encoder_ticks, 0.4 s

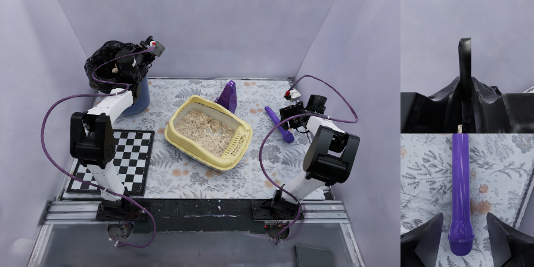R joints -22 93 56 -12 -24 -35, 389 -409 93, 71 15 -69, 33 -93 14, 58. L joints -8 104 81 32 6 47, 574 235 356, 96 -24 15, -5 -68 -73, 12. Camera -193 19 887, 54 -2 -84, -1 -100 2
1799,3107,2681,1913,1778,1646,58,1957,3231,2964,2409,2117,2581,12

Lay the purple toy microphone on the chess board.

1797,3135,2659,1926,1767,1641,59,2005,3229,2929,2500,2110,2352,0
